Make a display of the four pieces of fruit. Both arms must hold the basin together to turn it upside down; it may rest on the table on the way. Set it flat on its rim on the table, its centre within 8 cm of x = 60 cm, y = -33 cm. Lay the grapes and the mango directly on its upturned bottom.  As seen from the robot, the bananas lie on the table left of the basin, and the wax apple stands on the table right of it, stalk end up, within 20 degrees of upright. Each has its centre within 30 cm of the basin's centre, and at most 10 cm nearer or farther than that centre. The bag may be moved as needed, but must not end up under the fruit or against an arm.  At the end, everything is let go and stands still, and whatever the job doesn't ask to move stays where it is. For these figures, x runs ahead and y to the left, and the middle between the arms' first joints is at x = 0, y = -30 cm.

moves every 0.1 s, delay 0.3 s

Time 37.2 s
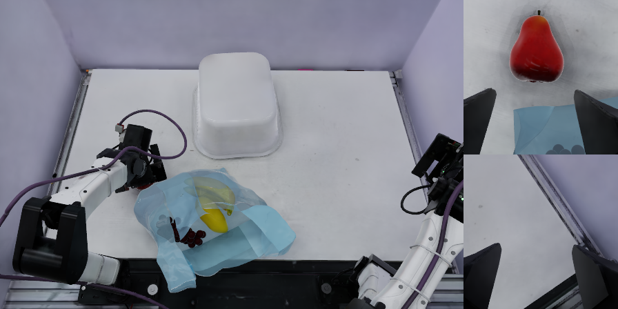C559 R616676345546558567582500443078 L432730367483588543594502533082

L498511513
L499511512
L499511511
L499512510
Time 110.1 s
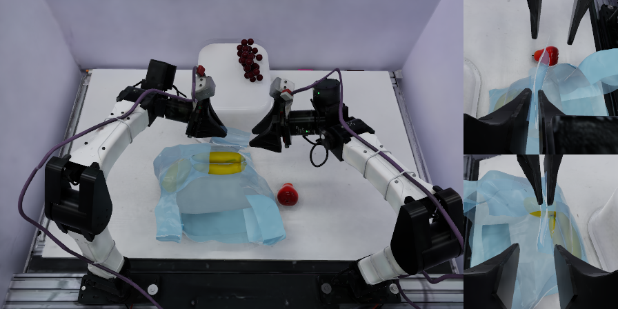C559 R507680371404524512516516597040 L494681377596529493498481402006

R491511510499504498500
R490512510499504498500
R490511510499504498500
R492508509500504499500
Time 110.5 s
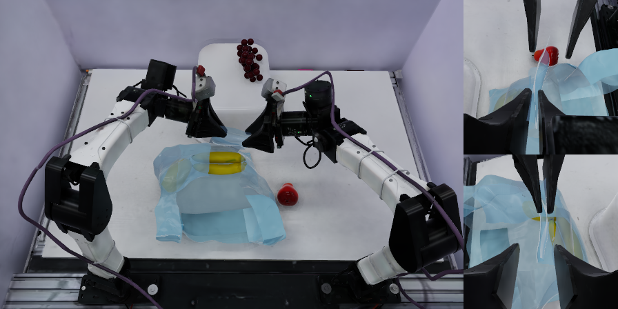C559 R504681372404524513518517597040 L494681377596529493498481402006

R495506509500503499500
R498506509500503499500
R499507508500503498460
R499506508500503498460
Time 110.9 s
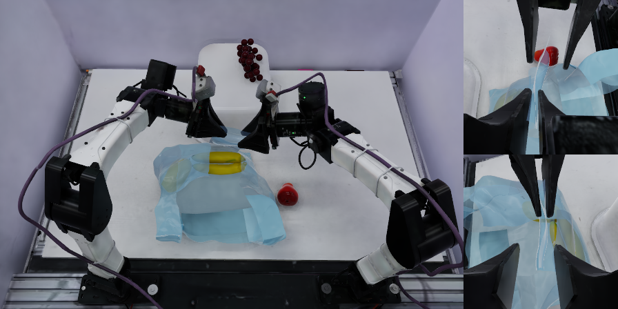C559 R501682372404525513518518597040 L494681377596529493498481402006

R499505508500503499474
R498504503499501499494 L500499502
R498504502499501499494 L500499502
R498503501500501499494
